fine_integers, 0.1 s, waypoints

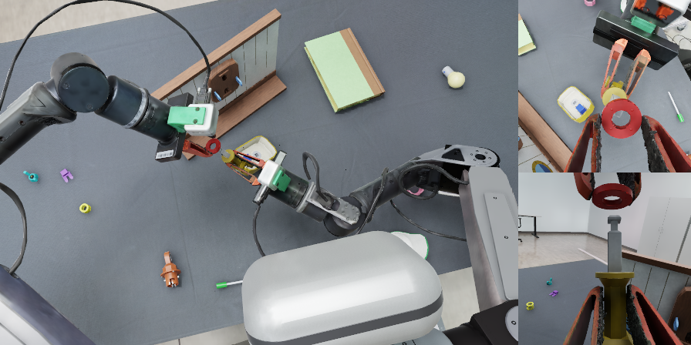R 393 55 289, 67 73 10, 72 -68 15, 14. L 412 96 362, -26 -59 -77, -92 38 1, 27. Camera 164 69 1029, 26 -7 -96, -25 -97 0
39330,5472,28924,-16115,-8598,-19104,1386,41240,9646,36211,14016,-20875,4883,2677

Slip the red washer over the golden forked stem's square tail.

39408,5377,28990,-16122,-8619,-19140,0,41225,9416,36013,13995,-20931,4910,768
